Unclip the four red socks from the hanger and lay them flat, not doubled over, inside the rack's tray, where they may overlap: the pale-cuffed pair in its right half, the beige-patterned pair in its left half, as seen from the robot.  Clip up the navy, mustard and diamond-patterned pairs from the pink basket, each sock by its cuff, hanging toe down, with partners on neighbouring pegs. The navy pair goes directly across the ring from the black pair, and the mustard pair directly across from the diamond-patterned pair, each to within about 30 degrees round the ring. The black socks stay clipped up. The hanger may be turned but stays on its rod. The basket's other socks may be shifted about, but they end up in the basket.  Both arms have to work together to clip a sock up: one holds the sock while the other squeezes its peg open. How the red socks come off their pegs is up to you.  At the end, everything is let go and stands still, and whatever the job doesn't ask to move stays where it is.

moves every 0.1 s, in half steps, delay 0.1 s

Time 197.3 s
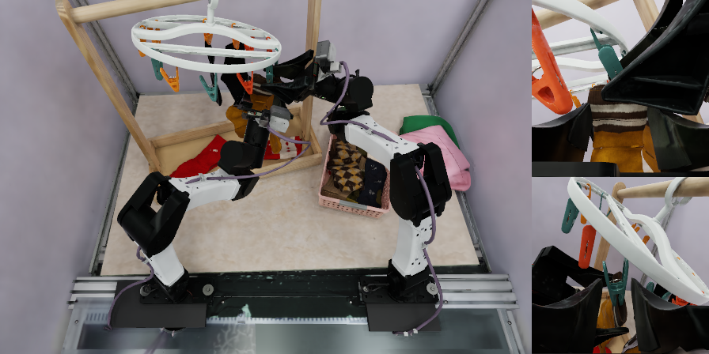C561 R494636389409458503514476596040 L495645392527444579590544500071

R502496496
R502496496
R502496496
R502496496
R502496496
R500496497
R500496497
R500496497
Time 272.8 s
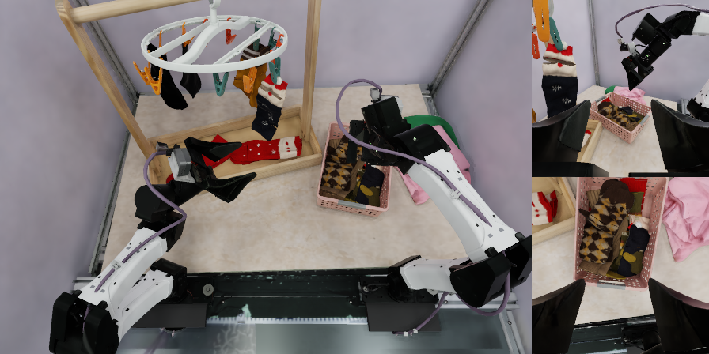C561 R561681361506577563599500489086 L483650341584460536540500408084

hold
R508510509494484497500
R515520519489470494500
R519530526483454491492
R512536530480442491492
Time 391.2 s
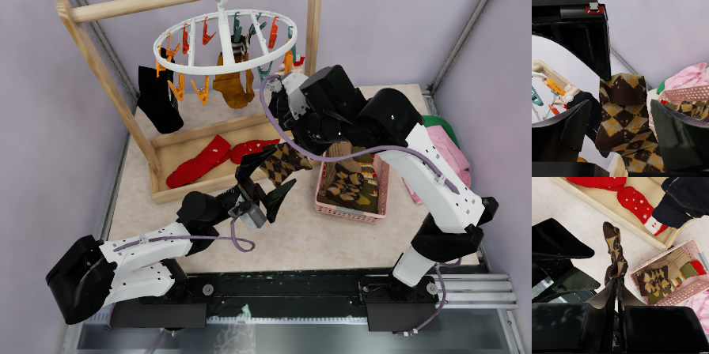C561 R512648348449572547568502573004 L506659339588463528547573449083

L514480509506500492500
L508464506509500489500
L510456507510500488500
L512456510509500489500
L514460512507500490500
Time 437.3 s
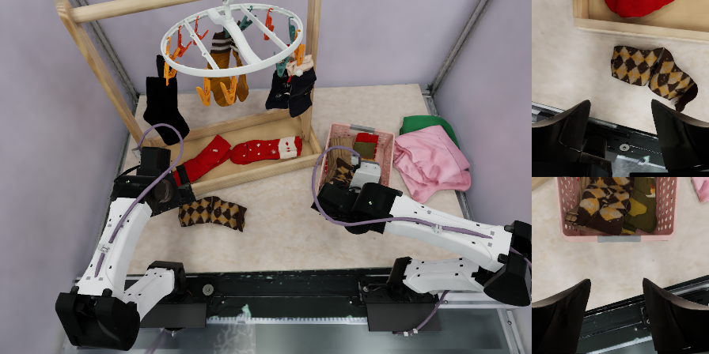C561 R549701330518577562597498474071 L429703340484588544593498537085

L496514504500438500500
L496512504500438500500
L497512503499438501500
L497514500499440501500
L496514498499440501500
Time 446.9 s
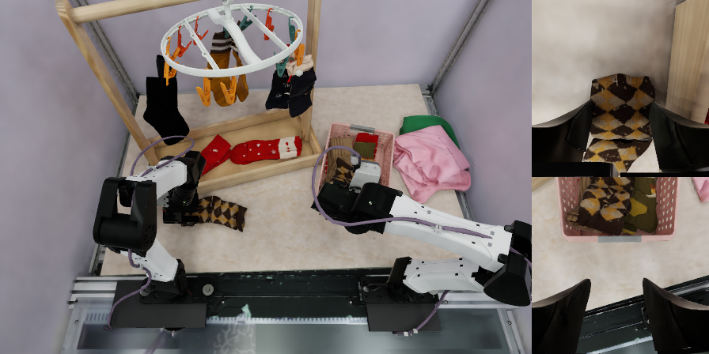C561 R549701330518577562597499474071 L429737346459591493485501599073

L507408488500518500490
L507386496504524504490
L506378497504530507490
L503376494501540513490
L499376493499546517490
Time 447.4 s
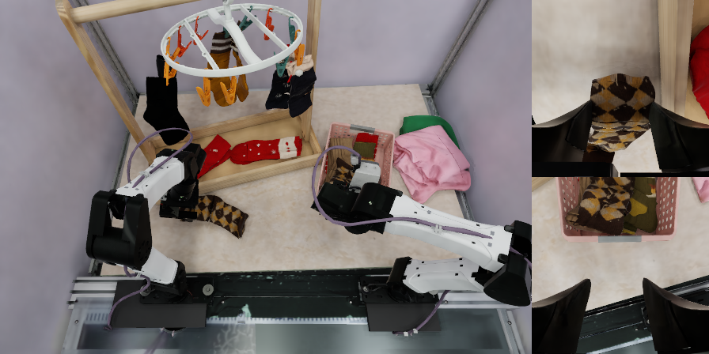C561 R549701330518577562597499474071 L433723346460592500499500600073

L489398491501538518490
L488398493501540521490
L488396493502544523490
L499392499512548524490
L506392503522550523490
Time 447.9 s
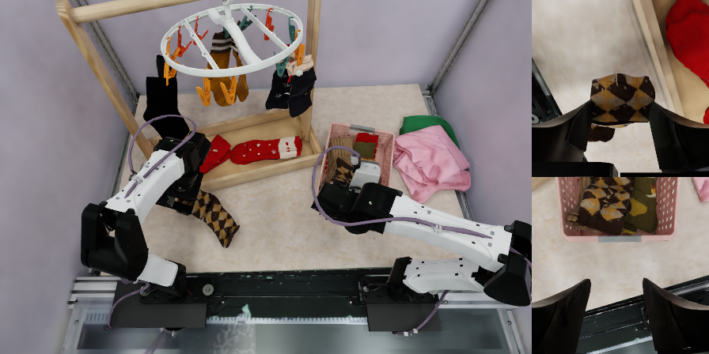C561 R549701330518577562597499474071 L436709347457590510525501597073

L507406502529548522490
L508416506532548522490
L511424512535546520490
L516428518539544518490
L518430522540544517490
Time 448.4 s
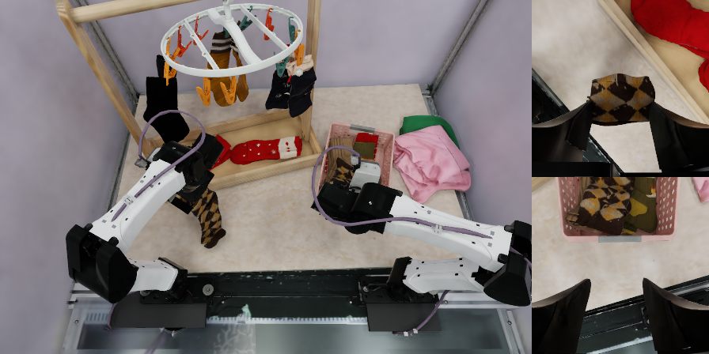C561 R549701330518577562597499474071 L442699345458585532552494585073

L519434523542544516490
L522434526543542514490
L523432528546542514490
L526430531548542513490
L526428531548542510490
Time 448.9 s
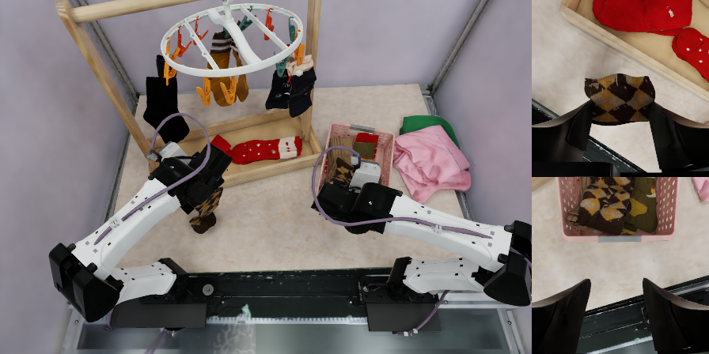C561 R549701330518577562597499474071 L449692346468576557576484563073

L527426532548540510490
L530422532549540509490
L533422529549540509490
L536420527549540506490
L536418524555536503490
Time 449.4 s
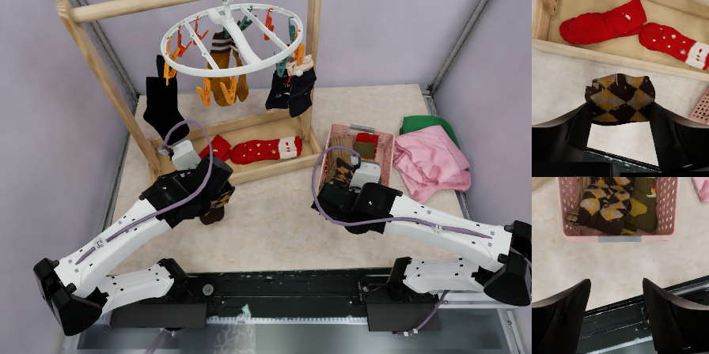C561 R549701330518577562597499474071 L456687347485562577592479534073

L539414524558532501490
L540412520562528496490
L540406520562526494490
R481476504504488502492 L538406520561522489490
R462452506508476503492 L533404518558518489490
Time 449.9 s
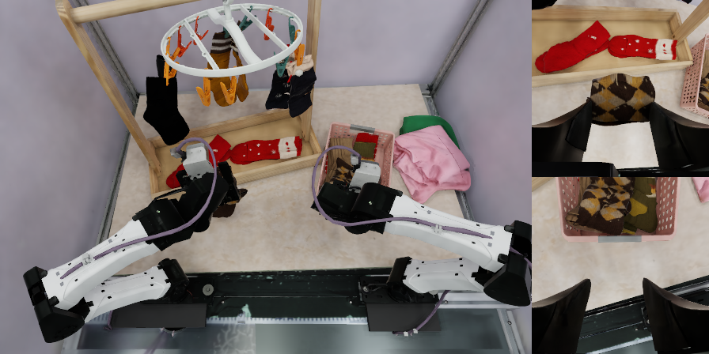C561 R549701330517577562597499474070 L465682346507542590598479503073

R453440508510470505494 L528408515553512486490
R447430511511464503491 L528408512550512486490
R449430512510462499491 L527408511549514485490
R449434512511464498493 L522412509547512483490
R443430512513462499491 L524410505546516482490
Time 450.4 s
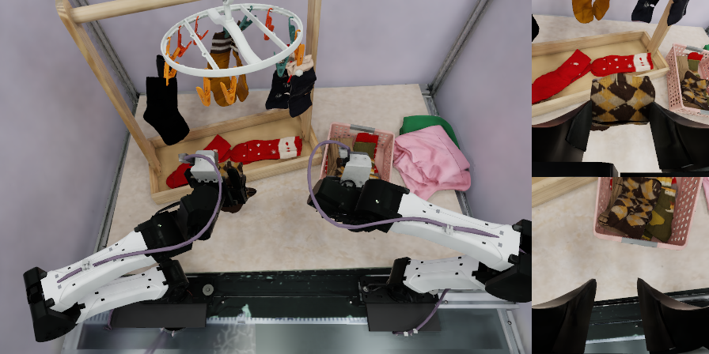C561 R539688332501573568600503495055 L472676347521520596597482482073

R443430512513460499492 L530408500546520482490
R446432512513462502494 L530408500545520480490
R442428514514460503492 L533406497545522480490
R437428512514458503492 L534406495545524480490
R439430511511460503494 L531406493543524479490
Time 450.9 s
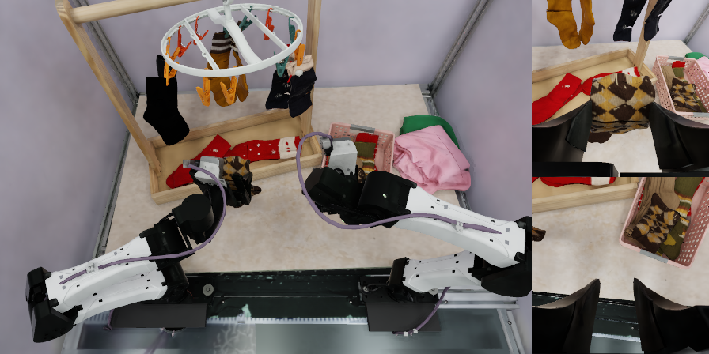C561 R531678333487569571599503515043 L477672347532505595594486469073

R433426511513458505500 L531406490545526480490
R433424511513458505500 L533404488546526479490
R436428508513460505500 L532408487545526480490
R432424509513458505500 L530406488545526480490
R430424508514456506500 L527404488546526479490
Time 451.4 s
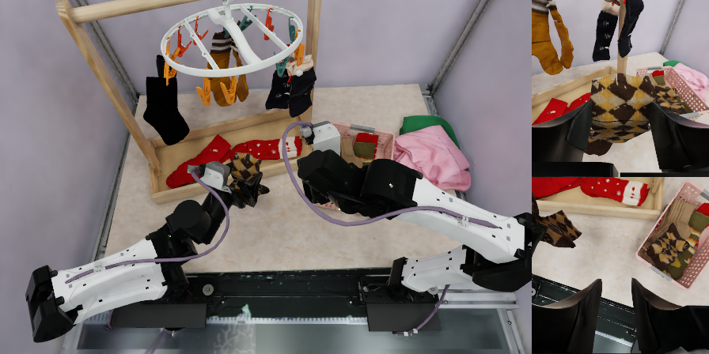C561 R520664335469565570592503539040 L484666345548486587587492451073

R433426508512458507500 L523408489543524482490
R432424509512458507500 L526406487545526480490
R433422508512458507500 L523404484545526480490
R436426511512460507500 L520406484545526480490
R454448507511470506500 L511410482539520480490
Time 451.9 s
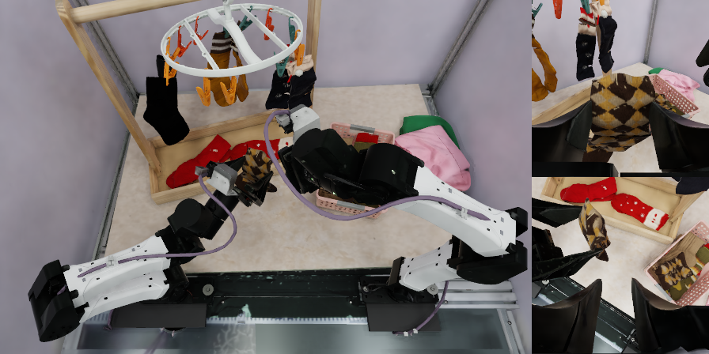C561 R508651336451560563580502560040 L491663346560475576578501438073

R464456506508474506500 L501418483530512480490
R469458505508478506500 L492426483523508481490
R467454509507480507500 L488434487519504482490
R471460508507482507500 L485440490516502482490
R479470506506484503500 L483442491515500484490
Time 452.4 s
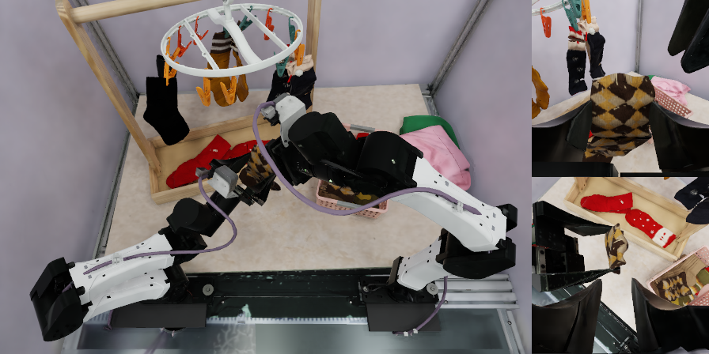C561 R503645337442557559572501570040 L493660344564468570574504433073

R483476505506486503500 L483446494512498483490
R483474505504488504500 L486456494510498488490
R484476507504488504500 L492470497507498490490
R484474507504488504500 L496484501
R487478507504490504500 L500492503
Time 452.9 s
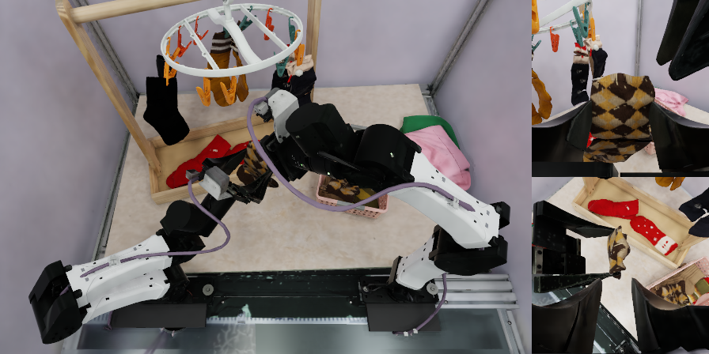C561 R500642337438556555567500574040 L491653343562459567575503434073

R491484505503494503500
R496488504 L503502503
R497488506 L503502503
R497490506
R497488506503498506500
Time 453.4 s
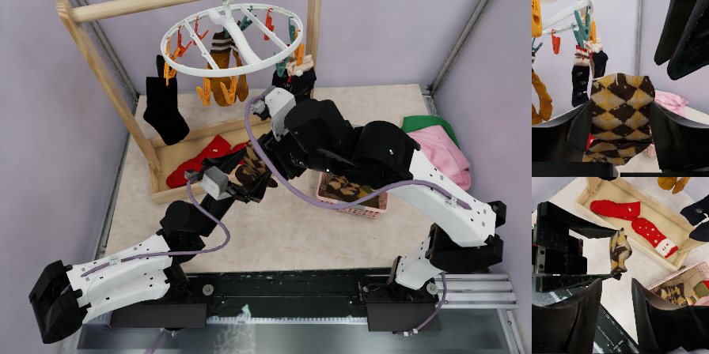C561 R499641337438556554565499576040 L491653343561459567575503434073

R496488504503498506500
R496490504503498506500
R494490503
R496490501
R499492501
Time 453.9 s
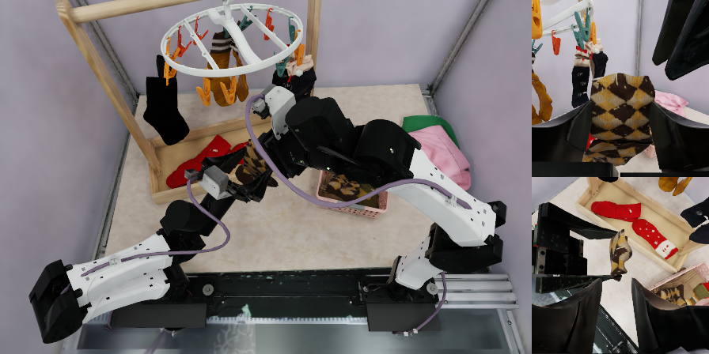C561 R499640338436555554564500576040 L491653344561459567575503434073

R500496500
hold
hold
R504502499
R504504499
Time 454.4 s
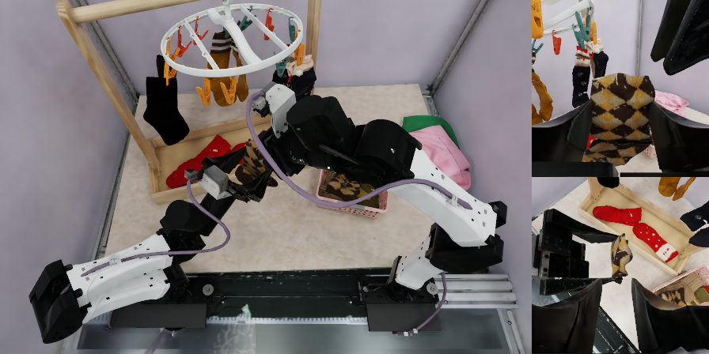C561 R498639338435553554564500577040 L491653344561459568575503434073

R501504499
R500506500
R500506500
R500504500
R500504500
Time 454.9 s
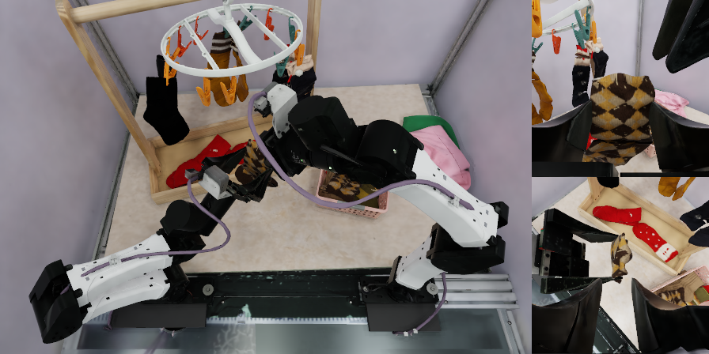C561 R499639338435553554564500577040 L491653344561459568575503434073

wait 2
R491508517499500499495
R483514532499500499495
R482514533
R474520530
R468520522
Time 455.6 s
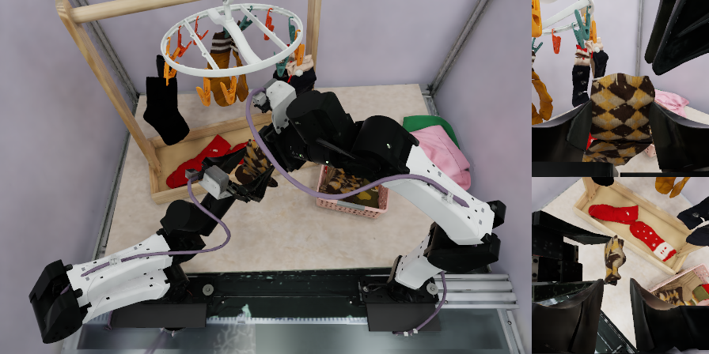C561 R498642342437555555566500575036 L491653344561459568575503434073

R474512516
R475516515
R477518513
R476522512
R480516511
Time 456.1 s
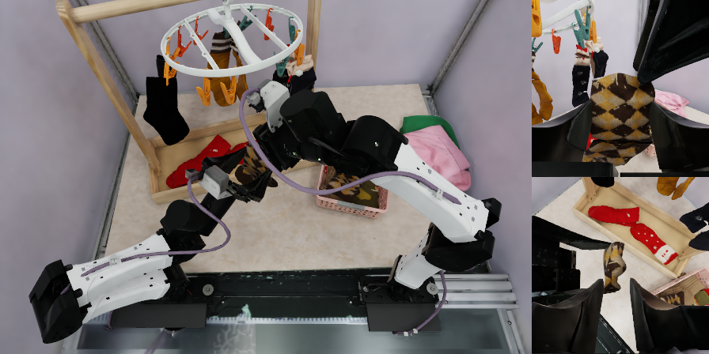C561 R496645344437555554565500576036 L491653344561459568575503434073

R481510509
R481508512
R481514512
R483516511
R484510509
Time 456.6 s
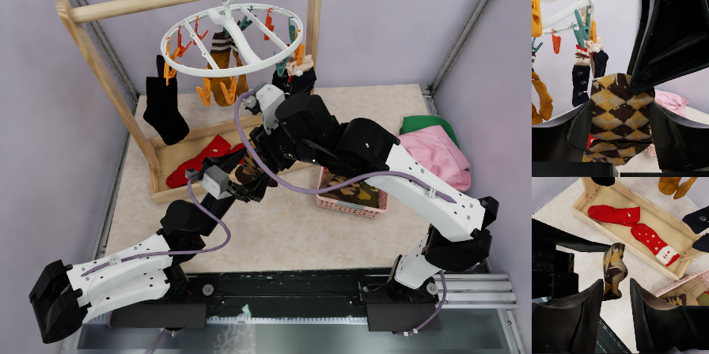C561 R494647345436555554565500576036 L491653344561459568575503434073

R487506507
R489500505
R490502504
R490502504
R490502504
